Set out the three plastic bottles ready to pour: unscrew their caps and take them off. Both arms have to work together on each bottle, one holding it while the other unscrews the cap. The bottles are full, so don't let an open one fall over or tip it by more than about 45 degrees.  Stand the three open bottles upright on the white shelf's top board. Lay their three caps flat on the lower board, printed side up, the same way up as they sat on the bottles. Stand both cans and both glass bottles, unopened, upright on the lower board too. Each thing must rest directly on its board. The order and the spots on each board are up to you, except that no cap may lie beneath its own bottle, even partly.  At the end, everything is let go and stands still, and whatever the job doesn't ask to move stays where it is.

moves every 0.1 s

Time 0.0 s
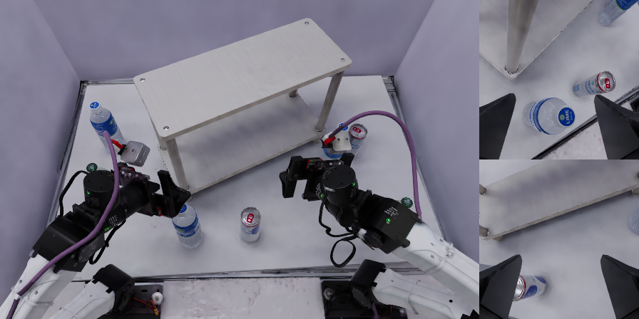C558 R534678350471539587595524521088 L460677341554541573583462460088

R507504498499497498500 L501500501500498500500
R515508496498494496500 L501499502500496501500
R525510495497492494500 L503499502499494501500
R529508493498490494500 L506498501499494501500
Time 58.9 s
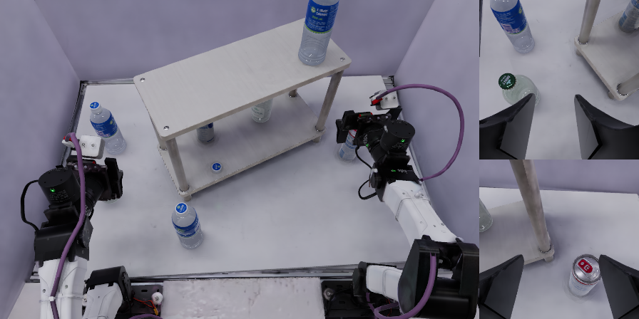C558 R576686394488518598599502512084 L419682355507537593600502491043

R520523497502511499500 L487507511506510501500
R519519498503510499500 L487508512506510501500
R517518499502509499500 L484511512505509500500
R516524498500509499500 L479517511503507499500
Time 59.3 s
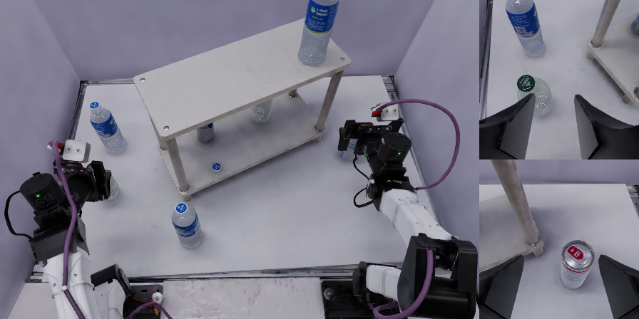C558 R580692392495517598600501505084 L411684357508532594600502491043

R513522499499508499500 L484514509502506500500
R512517500499507499500 L491510509503508500500
R511513500500506499500 L494508508503507500500
R510514499500505500500 L492510507502506500500
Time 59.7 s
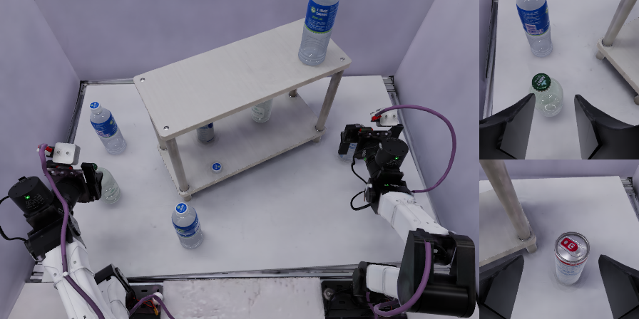C558 R582695392499518598600501501084 L407687358508531595600502491043

R510516499499505500500 L491512506501505499500
R509515499499505500500 L494511506501505499500
R508513500499504500500 L495510505501505499500
R508512499499504500500 L496509505501505500500
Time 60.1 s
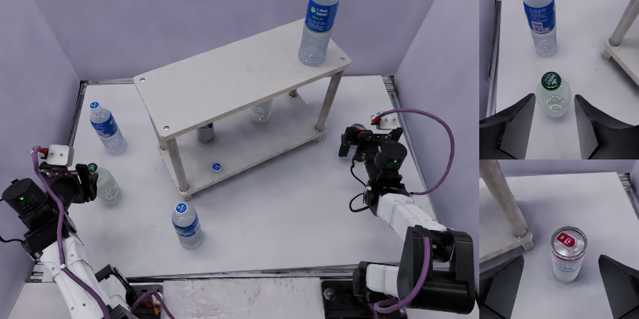C558 R583698391501518598600501498084 L402689359508530595600501491043

R508512499499504500500 L496510504501504500500
R508513499499504499500 L496511504500504499500
R507512499499504499500 L498510504500504499500
R506510499499503500500 L500508504500504499500
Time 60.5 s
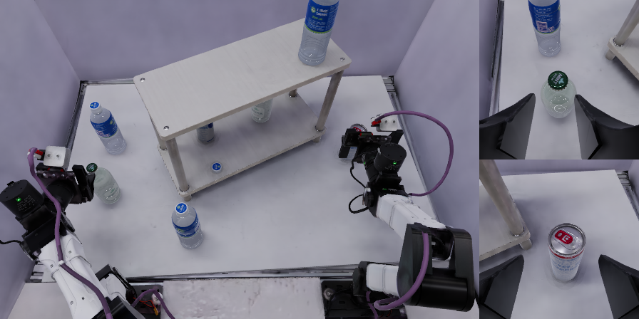C558 R584700391502518598600501497084 L401690359508529595600501491043

R505508499499503500500 L502507504500504499500
R505507499 L503507503499504499500
R505508499 L503507503499504499500
R505508499 L503507503499504499500
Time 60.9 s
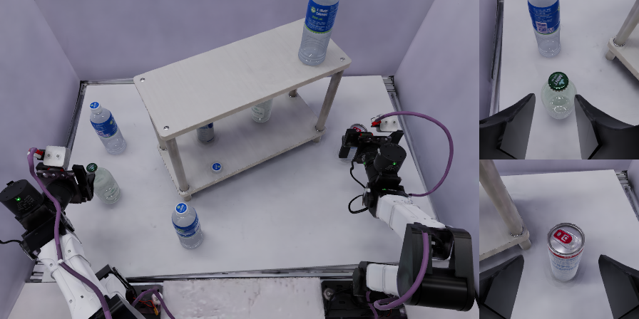C558 R584700391503518598600501496084 L400690359509529595600501490043

R504507500 L503507502499504499500
R503505500 L502504501
R502501500 L502502500
hold
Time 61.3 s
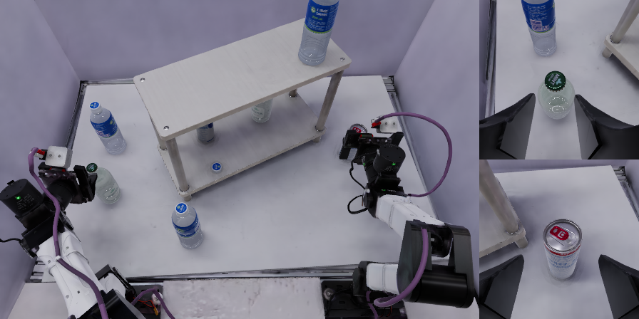C558 R585702391505519598600501495084 L401691360512530595599500487043

hold
hold
hold
R500503502501500499500 L498508502501499501540
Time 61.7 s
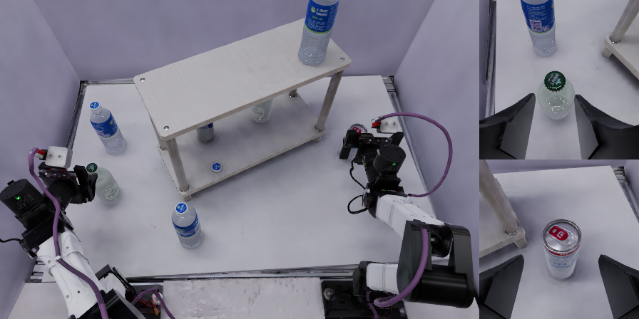C558 R585702391505519598600501494084 L401692360512529595599501487049

R500506505503500499500 L496516504503499502540
R501512507503500499500 L496526506503499503533
R500515508503499499500 L495529508504498503506
R500516510503499499500 L495530511504498503500
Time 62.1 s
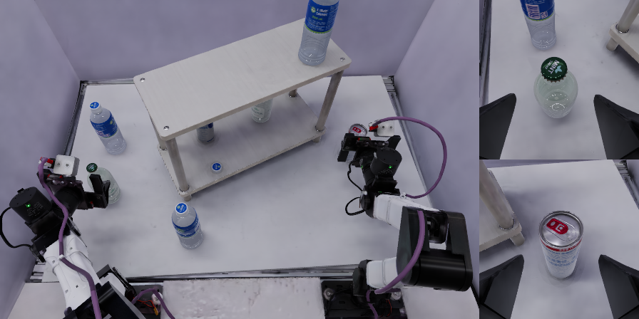C558 R586708392506519598600501494084 L401702360512529595599501487087

R501517512504499499500 L496531512504498503500
R501521513503499499500 L496530514503498502500
R500522513503499499500 L497526515502498502500
R500511511504499499500 L496513513503497502500
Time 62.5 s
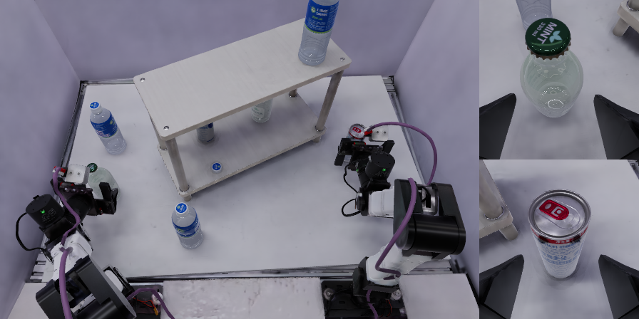C558 R586718395506522597600501494084 L402716362514532594599498486087

R499507512504499499500 L495509513504497502500
R499504512504499499500 L495506513504497503500
R499505512503499499500 L496508511502497501500
R500505513503499499500 L498508510502497501500
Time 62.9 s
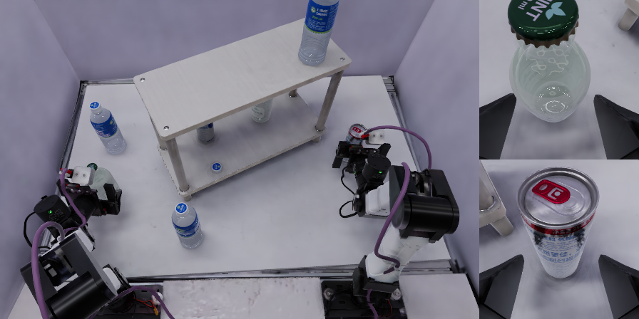C558 R586724396506523597600502494084 L402722364514532594599499486087

R500500515504499498500 L497503510503497501500
R500497516505499498500 L497503510502497501500
R499494517505499498500 L497503508501497500500
R500492517505499498500 L497502508501497500500
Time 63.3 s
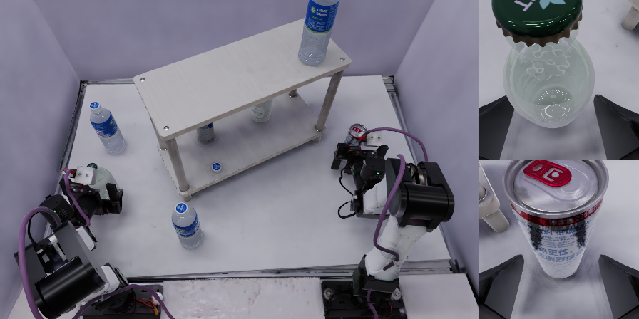C558 R586728397506523597600502494084 L402724366514531594599500486087

R500492517505499498500 L497503507501497500500
R501494516504499498500 L498504507500497500500
R500495515504499498500 L498503506
R500493513504499499500 L498500505501497500500
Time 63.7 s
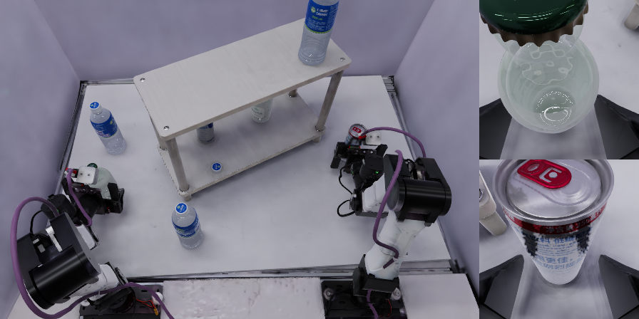C558 R587729399506523597600502494084 L402725367514531594599500486087

R499491512504499499500 L498499504501497499500
R500489511504499498500 L498499503500497499500
R499489511504499498500 L498499503
R499490511504499498500 L498500502
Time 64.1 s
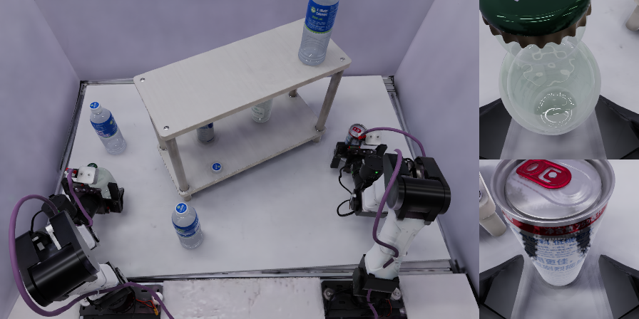C558 R587729399506522597600502494084 L402725368513530594599500487087

R499490510503499498500 L499499502
R499492509503499499500 L498499502
R499496505 L499499502
R499499501 L499498501
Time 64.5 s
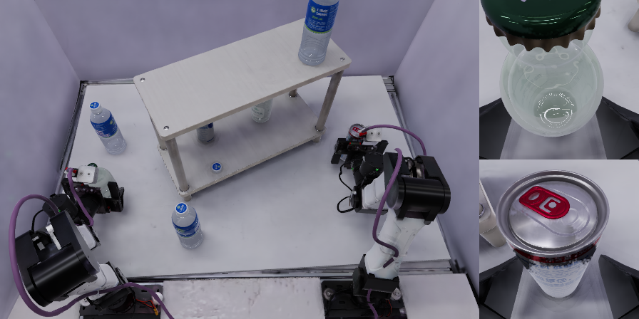C558 R587726402506519598600502494084 L402726368511531594599499488087

L499498501
L499498501
L499498501
L499498501
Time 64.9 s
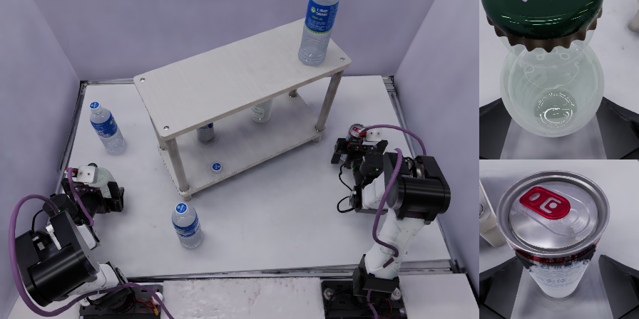C558 R587726402506519598600501494084 L402726368511531594599499489087

L499498501
L499498501
L499498501
L499498501
R499501500500500500460 L500498501501501500460
R499501500500500500460 L500499501501501500460
R499501500500500500460 L501499501501501500460
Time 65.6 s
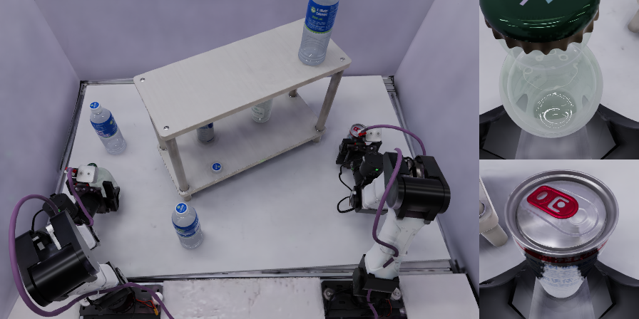C558 R587727402505519598600501495052 L402726368511531594599499488061

R500500500500501500460 L501499501501501500460
R500500500500501500460 L501499501501501500460
R500500500500501500460 L500499501501501500460
R500497501501500500490 L500492504503501502490
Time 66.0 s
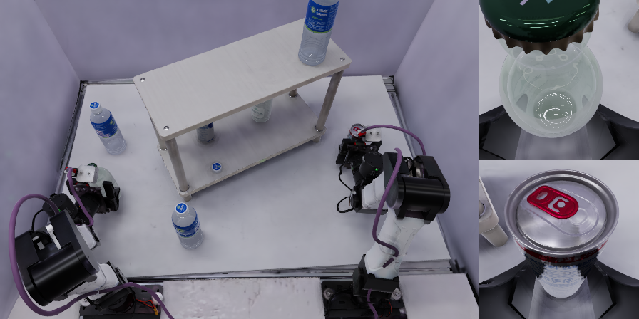C558 R587727402505519598600501494052 L402726368511531594599499488061

R500493502502500500490 L499485507506502504490
R500490503504500500490 L497474510508502504490
R501486504505500500490 L494464512509501505490
R501481506506500499490 L499457508508501505490
R501477507507500499490 L505450504508501505490
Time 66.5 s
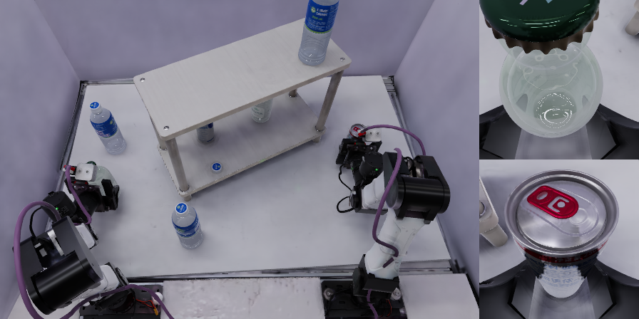C558 R587727402505519598600501494052 L402722368512531594599499488061

R501473507508500499490 L515447499507500505490
R501468508508500499490 L522451494505500504490
R501463508508501499490 L527457490503498503490
R501459508508501499490 L526461487502496502490
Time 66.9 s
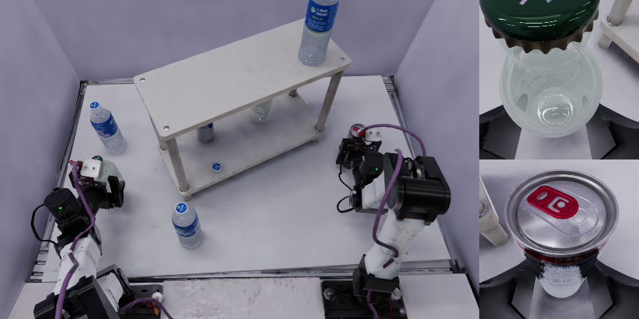C558 R586726402505520598600501495052 L412710365515528595599503483061

R501458508509501499490 L515470491501495502490
R499456507510501499490 L513467492502494502490
R497457505510502499490 L513463492503493503490
R495458504509502499490 L513459493506492504490
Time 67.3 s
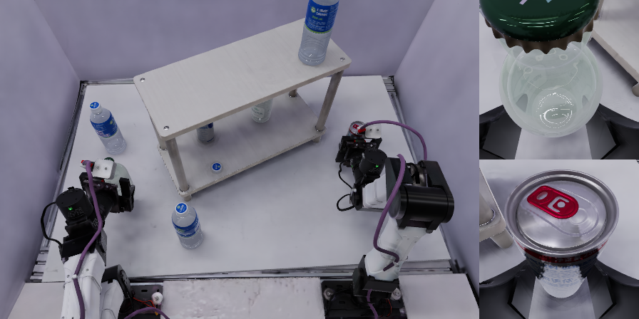C558 R585723402505520598600500495052 L420707360516533593598503482061

R491459502509502499490 L517448493510494504490
R489463500509503500490 L513444495511492503490
R491467499508503500490 L508447497510491502490
R488471495507503500490 L510445497511491502490
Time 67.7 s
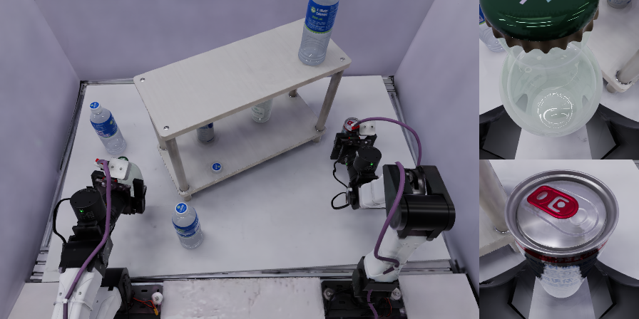C558 R580718402505518598600499496052 L430700356518534592598506479061

R487474492506504501490 L509442496512490501490
R490475492506504501490 L504447499512489500490
R488476491506504501490 L505442498513489498490
R488477490505504502490 L504439498513487497490
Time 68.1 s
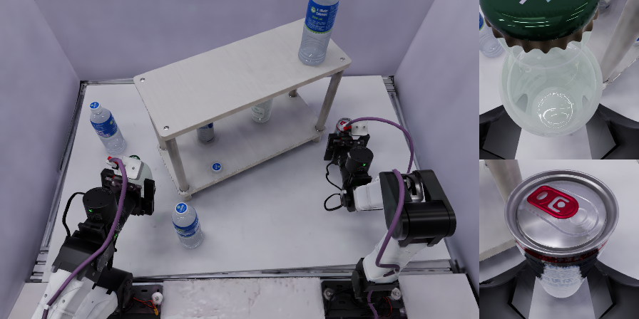C558 R574717399505519598600497496052 L437693353518534592597510477061

R484477487505504502490 L507432496513486496490
R481476487505504503490 L513428495514487494490
R489477490506504503490 L502440500513485493490
R493478491505505503490 L498445501511483492490
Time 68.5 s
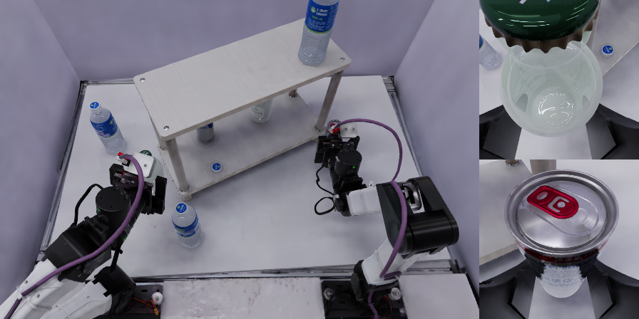C558 R567715397504519598600497497052 L446681349522531593596512474061

R494479491505505503490 L498447500509483492490
R492479491504505503490 L502445499509485492490
R490478491505504503490 L515444498509489490490
R492479492505504503490 L516449500509488489490
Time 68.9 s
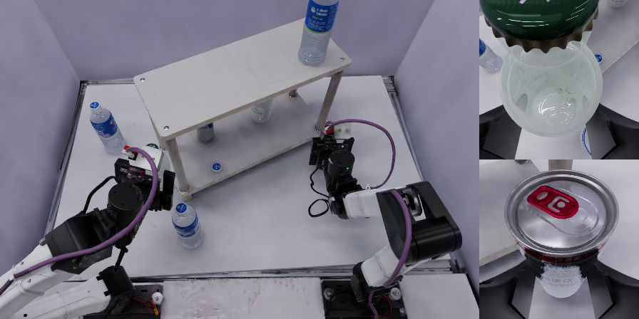C558 R562714394505521598600496496052 L453671347519531593597511477061

R493480492505505503490 L519452500508487490490
R495480494505505503490 L513459502507487490490
R494479494505504503490 L515466505507486490490
R494478494505504504490 L517473508506486490490
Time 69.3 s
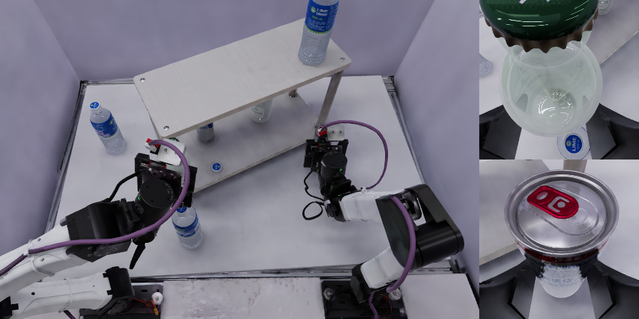C558 R558714392505522597600495496052 L464666346519532593597511477061

R492476494506504504490 L523475509506486491490
R493476496506504504490 L519474507507488490490
R493475497507504504490 L519480510507488490490
R493475497507505505490 L518485513508487489490
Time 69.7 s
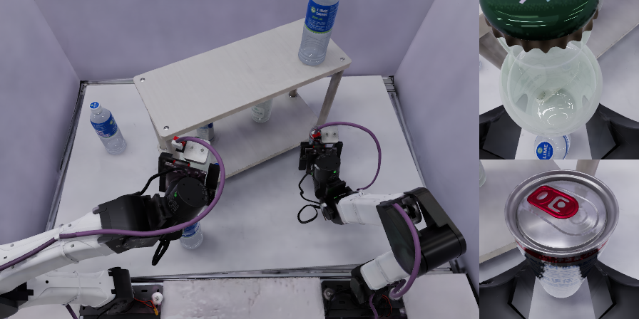C558 R554714389505523597600494497052 L475668347517535592597511478061

R490472497507504505490 L523487517508486488490
R492471499507504505490 L520483515509488488490
R492470500508504505490 L519486516509489486490
R492469501508505506490 L517489518510489485490
